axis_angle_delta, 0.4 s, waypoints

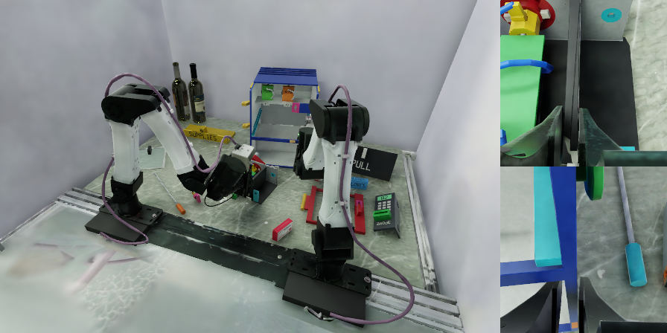R 446 -169 88, 98 7 -16, 7 -100 1, 8. L 218 -15 67, 95 -20 -25, -20 -98 1, 8. Camera -447 -266 627, 77 29 -58, 35 -94 0

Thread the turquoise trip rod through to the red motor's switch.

right position: -2.2 3.6 0.1; rotation: -0.06 0.14 -0.99 2.7; gripper: 0.0
left position: -0.1 0.2 -0.3; rotation: 0.63 0.66 -0.41 1.0; gripper: 0.0
